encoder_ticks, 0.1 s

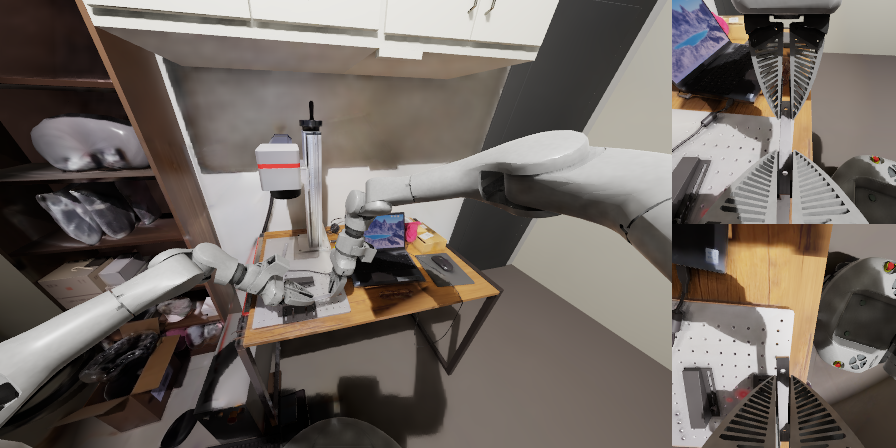R joints 52 -18 -121 -83 -129 26 -51, 508 40 118, -8 27 -96, -95 -30 0, 13. L joints 40 64 20 -114 -31 33 -52, 483 116 115, 23 -70 -68, -95 -31 0, 14. Base. Camera 43 24 657, 87 1 -50, 1 -100 0
2645,1839,675,1109,583,2347,1464,13,2501,2773,2272,746,1699,2428,1457,14,0,0,2048

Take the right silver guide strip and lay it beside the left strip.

2645,1839,675,1109,583,2347,1464,36,2502,2773,2272,747,1700,2427,1457,7,0,0,2048
